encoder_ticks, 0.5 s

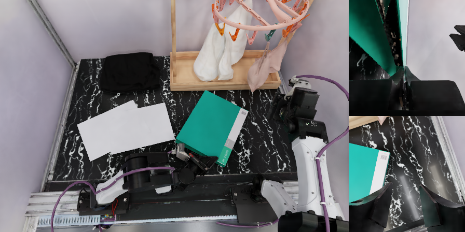R joints -14 54 53 -40 4 4, 261 -380 213, 71 -25 -66, -34 -94 0, 49. L joints -81 130 38 82 -36 -92, 145 -149 49, 70 -70 -14, 5 -15 99, 2. Camera -104 20 899, 48 -1 -88, -4 -100 -1
1889,2667,2648,1590,2095,2094,49,1125,3527,2483,2978,1639,1004,2

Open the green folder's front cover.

1889,2667,2648,1590,2095,2094,50,1120,3527,2483,2990,1632,1010,0
